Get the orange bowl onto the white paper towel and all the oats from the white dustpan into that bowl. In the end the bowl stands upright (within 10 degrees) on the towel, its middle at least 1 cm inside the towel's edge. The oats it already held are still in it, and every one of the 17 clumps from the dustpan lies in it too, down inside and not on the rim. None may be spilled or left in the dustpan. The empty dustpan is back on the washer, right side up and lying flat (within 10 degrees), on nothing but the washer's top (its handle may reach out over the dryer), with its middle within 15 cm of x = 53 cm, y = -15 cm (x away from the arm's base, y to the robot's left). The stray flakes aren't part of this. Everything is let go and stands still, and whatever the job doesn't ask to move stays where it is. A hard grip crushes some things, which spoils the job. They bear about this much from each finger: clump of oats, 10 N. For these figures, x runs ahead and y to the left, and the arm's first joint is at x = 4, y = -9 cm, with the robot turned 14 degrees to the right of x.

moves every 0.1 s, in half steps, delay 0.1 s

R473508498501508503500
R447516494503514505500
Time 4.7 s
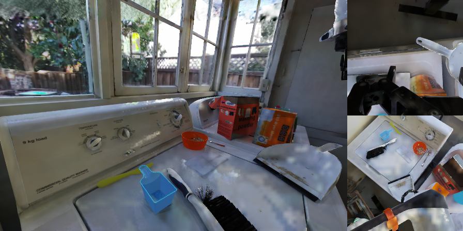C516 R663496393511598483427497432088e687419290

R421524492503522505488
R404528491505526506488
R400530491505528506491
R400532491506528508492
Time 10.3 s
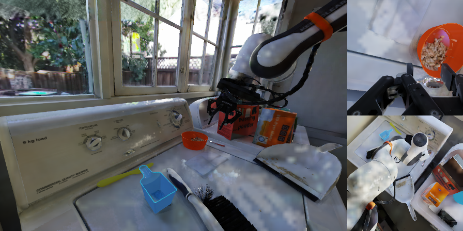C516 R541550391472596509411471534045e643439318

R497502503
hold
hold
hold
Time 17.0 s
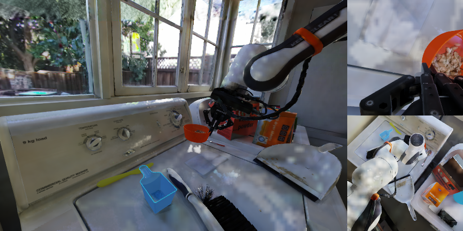C516 R536558389473596510411471534003e638444319

hold
hold
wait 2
R503500476500506500497
R507502452500514500497
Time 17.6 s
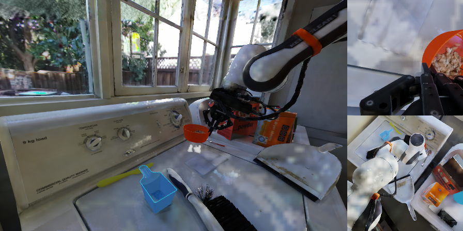C516 R536558389473596510411471534003e637444319

R511504424500520500497
R519502401500522500497
R526496403500520500497
R535494402500522500497
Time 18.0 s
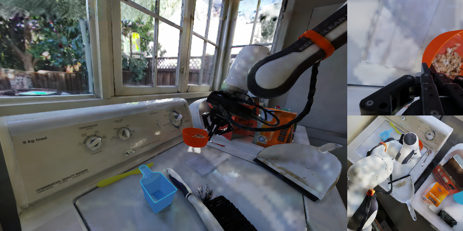C516 R534561381474596512414471542003e636443315

R540494408502522501497
R542494415502520501497
R539502422500516500497
R535504436499514502497
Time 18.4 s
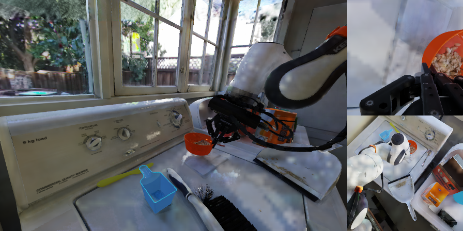C516 R536562368476596516419471551003e636439308

R533506450499512502497
R531504462499508502497
R527500473
R526500479
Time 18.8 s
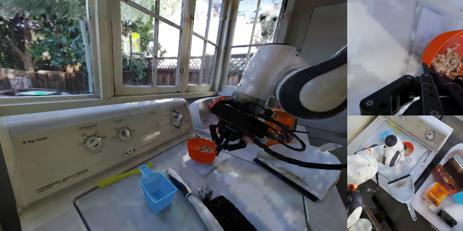C516 R537565361477596517421471555003e636438304

R522500482
R522502482
R521504481
R518502483
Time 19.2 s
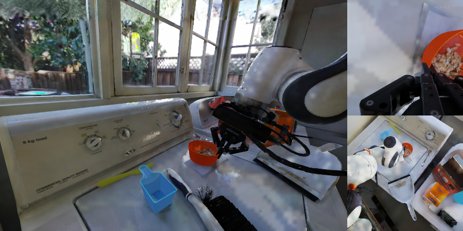C516 R538566360477596517422471555003e636438304

R517502486
R514504488
R516504490
R516504490
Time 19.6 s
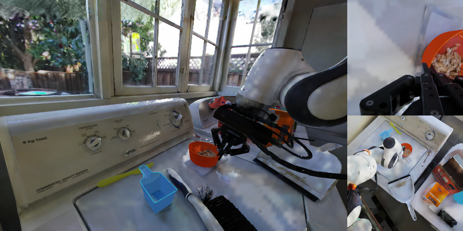C516 R538567359476596517422471555003e636438304

R516504490
R516504490
R516504490
R516502490
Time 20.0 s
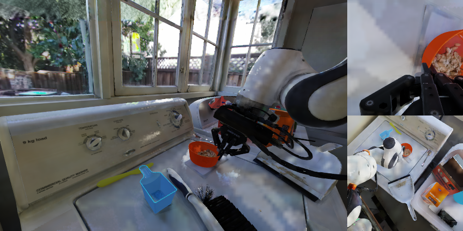C516 R538567359476596517422471555003e636438304

R516502490
R514502490
R511502493
R508502496
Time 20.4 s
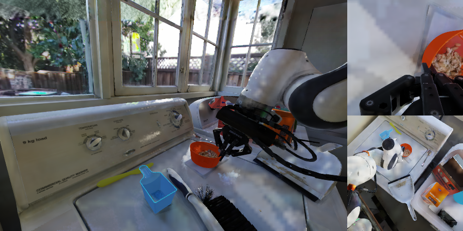C516 R540567358476595517422470555003e636437303

R504502499
hold
hold
hold
R500502500501502498527
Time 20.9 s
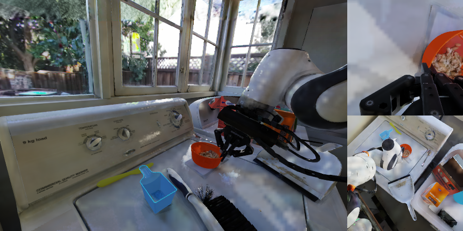C516 R541567357476596517422470556003e637437303

R500502500501502498527
R497500501500502500525
R492496504500500500516
R489492507501500503507
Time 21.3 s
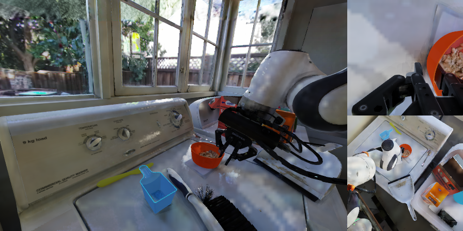C516 R542568357477596517422472556027e637437303

R489492507
R489492507
R490494505
R492496504
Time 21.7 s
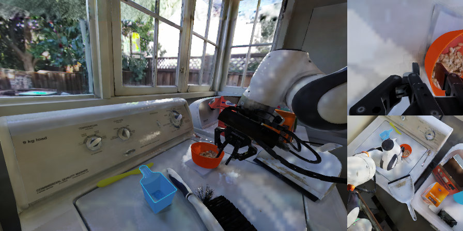C516 R541568357477596517422471556030e637437303

hold
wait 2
R505484497
R509466492
R524442489498502499500
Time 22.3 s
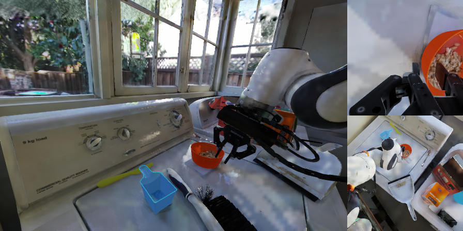C516 R540567358476595517423470556030e637436303

R541420482496504501500
R574412477491506503510
R603412472486510506510
R620430471481512509520
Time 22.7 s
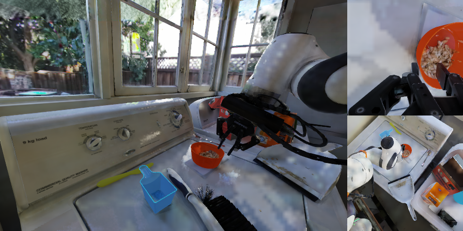C516 R543558358475595517424470558036e643432301

R629444471478510510512
R626456473478508510511
R594470473483504507500
R590472474485504508512
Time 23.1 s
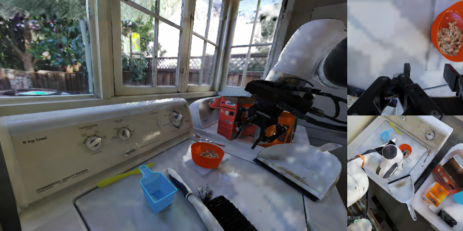C516 R558550357472596510431473567052e657425299

R589474476482506509512
R601474479481506513509
R611474489481508513500
R614474496481508513500
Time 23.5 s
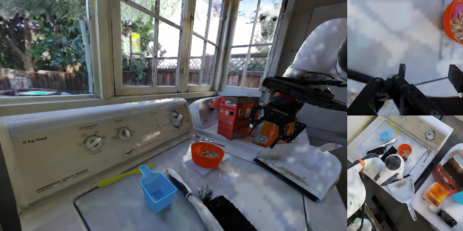C516 R570548356469595504436476573064e667422296

R616476499481508515500
R613480502481508515500
R610482505481508515500
R605486506481510515500
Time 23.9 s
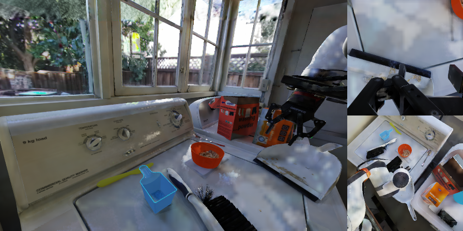C516 R585547359464593497442480579064e677420294

R575486501486506512500
R573486500487506515500
R575488501487506515500
R586490506484508516500
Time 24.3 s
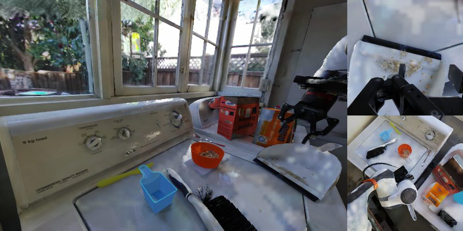C516 R598546362461592492447485583064e685420293

R568488503488506513500
R572486506487506515500
R573486506487508515500
R582488511486508517500
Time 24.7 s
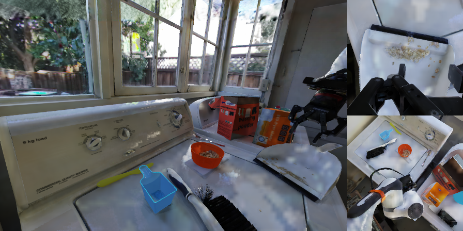C516 R609546364457589487452490587064e690420292

R563488507491506516500
R565486508491506516500
R568486509489508515500
R572488510489508515500
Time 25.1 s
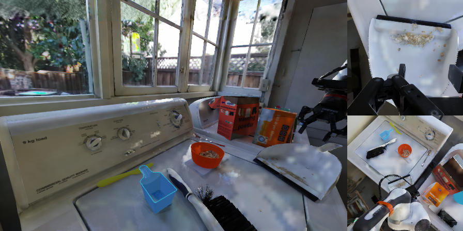C516 R621546367453586483456494590064e693420292

R562488511491506514500
R553486512493506515500
R543484511494504513500
R536484511494504511500
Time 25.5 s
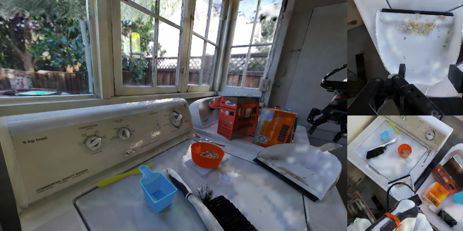C516 R631546369448583480461498592064e695420291

R532486512497502510500
R527490513498502508500
R524492512498500508500
R522494511498500506500
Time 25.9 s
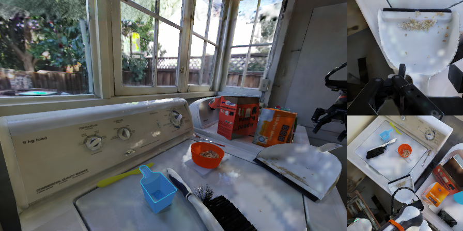C516 R635545370445581479464500593064e696420291

R522496511
R522498511500500506500
R522498511
R516498509
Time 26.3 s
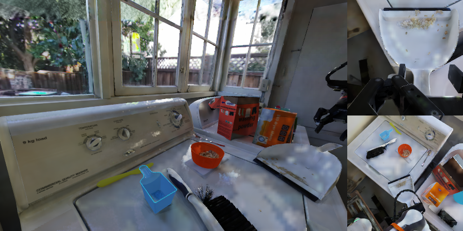C516 R638545370444580478465501594064e697420291

R510496507
R506496506
R505496506
R505496506
R505496506
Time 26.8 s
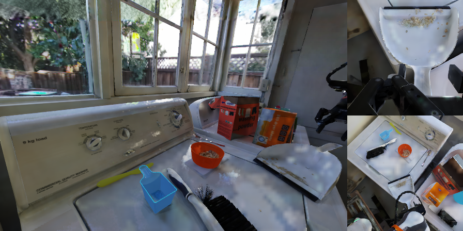C516 R640545371444580478465501594064e697421292

R503496505
R501498504
hold
hold
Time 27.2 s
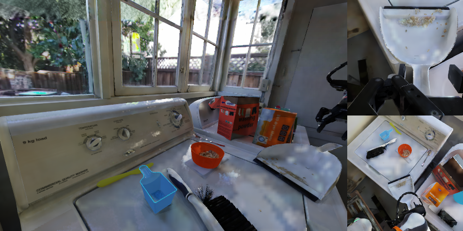C516 R640544371443579478464500593064e697420292

hold
hold
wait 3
R500516500496500505500
R504534501495500509500
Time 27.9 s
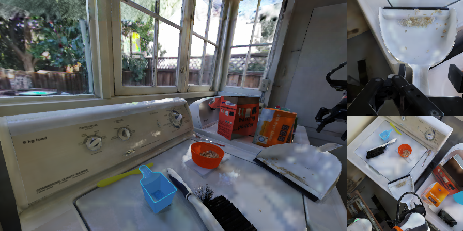C516 R640544372442579478464499593064e696420292

R511556504493500515500
R517574505493500515500
R517578507492500512500
R514576509493498510500
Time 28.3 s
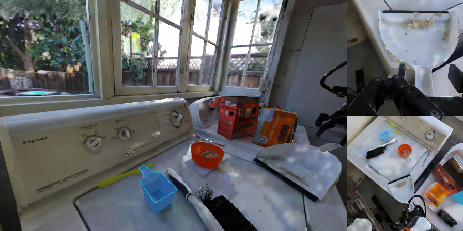C516 R640549371435573477465499594064e691421298

R510562509494496505500
R508548509
R506532508498498499500
R505516506
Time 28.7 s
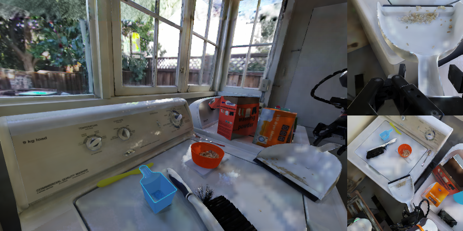C516 R641559371431568474465500594064e679423309

R503508503
R504502501
R504500501501500498460
R504500501501500498460
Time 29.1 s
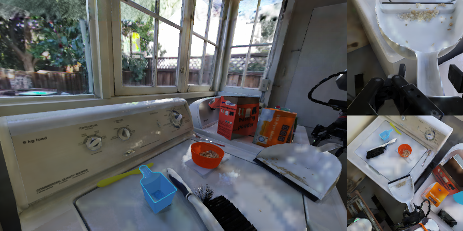C516 R641560372431568474464500593063e676424312

R504500499501500498460
R503500499501500498460
R503500497501500498460
R501500496501500498468
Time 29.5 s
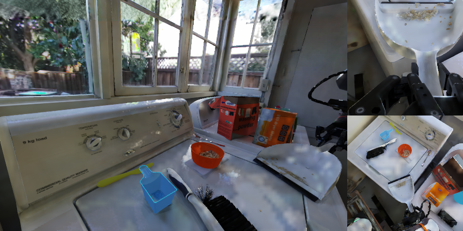C516 R642560372431568474465500594030e676424312

R501502496501500498473
R501502496500500500473
R501502496500500500473
R501502496
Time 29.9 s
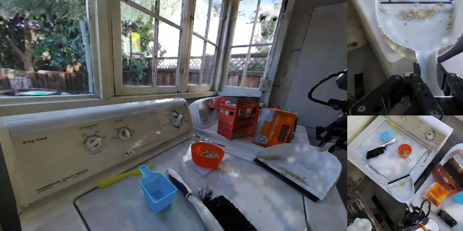C516 R642560372431568474464500593028e676424312

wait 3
R494490494499500502490
R487478489498500506490
R472462483494500513490
R459444477492500518490
R450432472490500524490
R448428471490502526490
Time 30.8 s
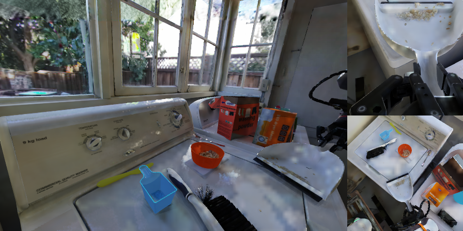C516 R639558370429565472463500593028e677424310

R455436477491504522490
R461446484492506518490
R469458492494506513490
R476466497494506511490
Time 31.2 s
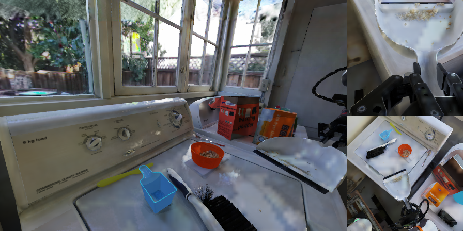C516 R635553366425558470462499593028e680423308

R481472500495506509490
R482474503494504506490
R484476503494504506490
R484476505494504506490
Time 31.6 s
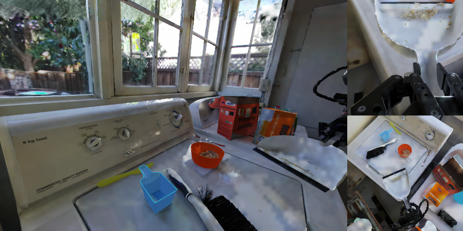C516 R634552365424557470463499593028e681423307

R487478507496504505490
R491484508
R496490507
R498494506
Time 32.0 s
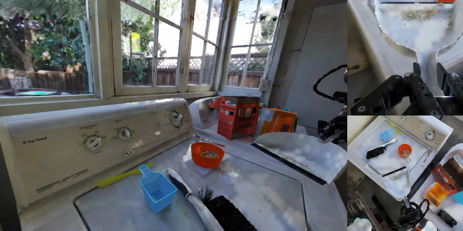C516 R632549365422555470464500593028e682422306

hold
R504502501
R504504501
R504504499
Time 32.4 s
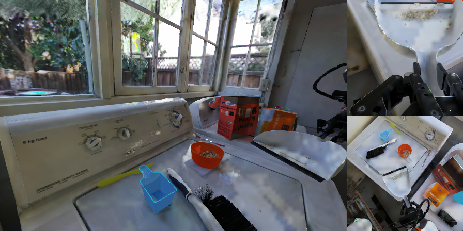C516 R632548366422554470464500593028e682422306

R503504499
R503504499
R501504498
R501504498
R489498501510500503490
R475492505517500507490
R458484508529502515490
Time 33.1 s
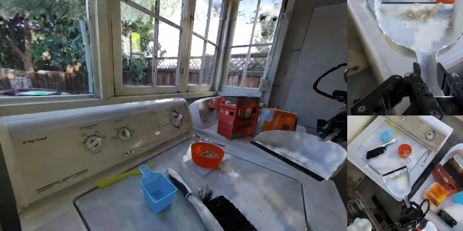C516 R631548366421554470464499593028e682422306

R446476510540504519490
R439472508548504521490
R434466504551504525490
R430464503551504525490
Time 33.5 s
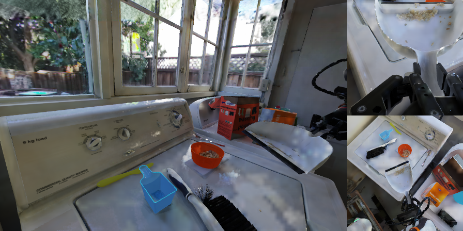C516 R625545369416551478466484593028e684422304

R430464501551504525490
R432468504552504523490
R432472504554504521490
R429480511553508519490
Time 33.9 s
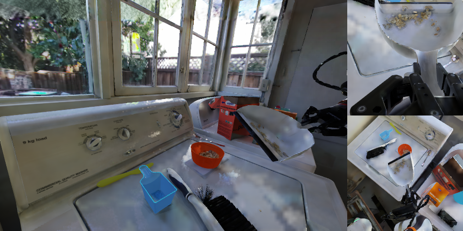C516 R613539371409541491473458586028e686421300

R426488514554510515490
R423500524553512512490
R421510530550514507490
R443522522537510501490
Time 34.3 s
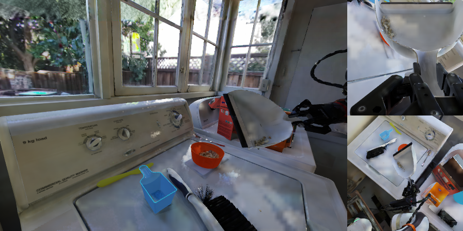C516 R601533375404528506485434573028e685421300

R442528526535510501490
R434526536539510502490
R444522532533508502490
R435526534537508501490
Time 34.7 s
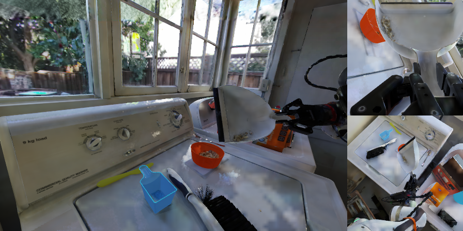C516 R591533379404520519495419559028e677422303

R427526538541510503490
R442526530533510502490
R445530522537508501490
R446528519544508501490
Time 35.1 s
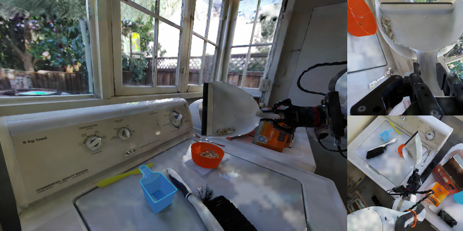C516 R581533384404511527503411545028e667424307

R455520509551506499490
R466518495554504496490
R477512480553502492490
R488506473551502491490
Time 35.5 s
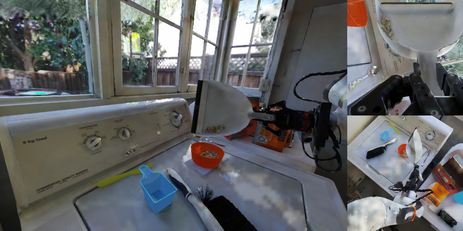C516 R575533386405501532507404526028e659427310

R492496466550500488490
R496490461546500487490
R495486456545500485490
R494476454545500485490
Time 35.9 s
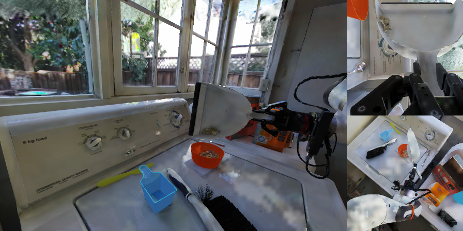C516 R573532383405497531505400503028e657428310

R492470451545500485490
R494468452543500482490
R494472452542498480490
R493474450543498478490
